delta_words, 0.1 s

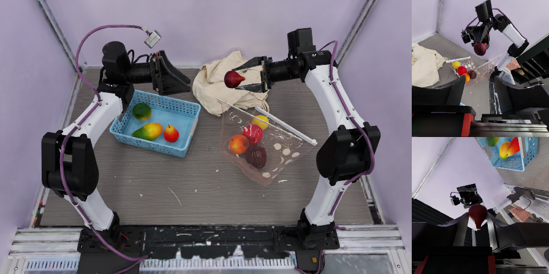R 96 607 566, -91 39 16, 18 69 -70, 48. L -55 607 549, 100 -1 8, 6 -56 -83, 77. Camera 943, 0 86 52, 100 0 0

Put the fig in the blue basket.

R left 23 up 48 near 19 tipaway 9 ccw 5 tipleft 9 close 21 L right 21 up 34 near 11 tipnear 2 tipright 16 open 1
